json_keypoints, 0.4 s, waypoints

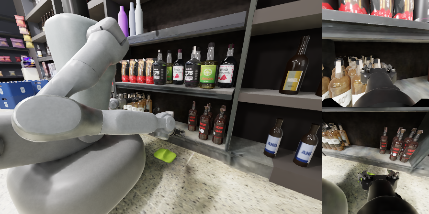R 300 -342 127, 78 20 -59, 27 -96 3, 97. L 587 210 241, 98 -17 2, -17 -98 0, 43. Camera -320 -655 517, 79 54 -29, 56 -83 0
{"right": {"points": [206.2, -366.4, 198.6, 284.1, -286.3, 125.7, 315.5, -398.6, 129.2]}, "left": {"points": [468.5, 231.0, 239.2, 581.1, 178.8, 241.3, 592.2, 241.2, 241.3]}}

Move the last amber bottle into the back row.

{"left": {"points": [419.1, 240.3, 233.1, 531.3, 185.8, 232.0, 543.2, 252.9, 232.0]}}
